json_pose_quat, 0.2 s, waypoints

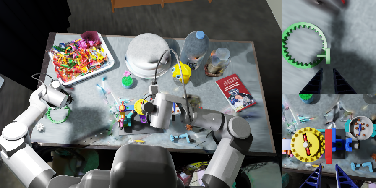R 403 -73 336, 41 7 -91, 15 -99 -1, 25. L 470 423 139, 26 12 -96, 45 -89 1, 20. Camera 39 -12 1326, 40 0 -91, 5 -100 2
{"right": {"position": [0.403, -0.073, 0.336], "rotation": [0.022, -0.974, -0.072, -0.215], "gripper": 0.025}, "left": {"position": [0.470, 0.423, 0.139], "rotation": [0.031, -0.963, -0.228, -0.142], "gripper": 0.020}}

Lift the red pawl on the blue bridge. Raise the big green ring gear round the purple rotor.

{"right": {"position": [0.405, -0.072, 0.336], "rotation": [0.012, -0.975, -0.066, -0.211], "gripper": 0.024}, "left": {"rotation": [0.031, -0.962, -0.229, -0.143], "gripper": 0.021}}
